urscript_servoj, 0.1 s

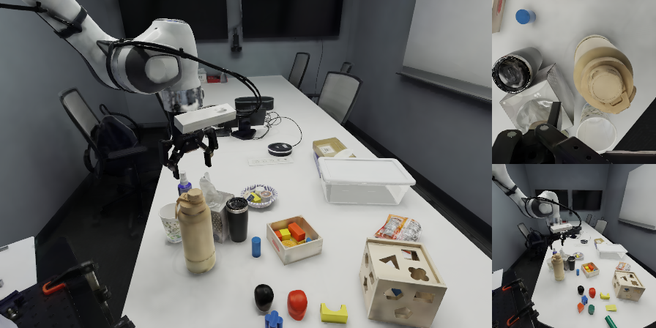R joints -4 2 10 -139 -2 141 -79, 487 49 321, 1 -2 -100, -100 7 -1, 88. Camera 160 -504 664, 60 65 -46, 72 -69 -3
servoj([-0.0685, 0.0282, 0.1713, -2.4244, -0.0391, 2.4665, -1.3862])
rq_move(0)

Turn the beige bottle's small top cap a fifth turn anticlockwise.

servoj([-0.0701, 0.0348, 0.1711, -2.4272, -0.0103, 2.4700, -1.4143])
